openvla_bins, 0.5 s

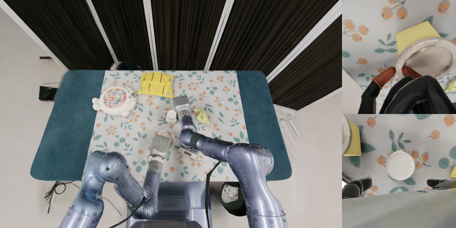R 30 -14 803, -26 41 87, -18 -91 37, 84, tips -14 72 140, -22 145 144, -27 74 91, -40 77 73, -56 76 66. L -35 174 755, 35 33 88, 17 -94 29, 9, tips 21 90 122, 46 102 148, 35 73 86, 44 77 67, 58 79 57. Camera 847, 0 -39 -92

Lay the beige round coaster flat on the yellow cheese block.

111 138 148 128 128 128 219 128 128 128 128 128 128 128 128 128 128 128 128 128 128 128 128 129 131 128 128 128 0 128 128 128 128 128 128 128 128 128 128 128 128 128 128 128
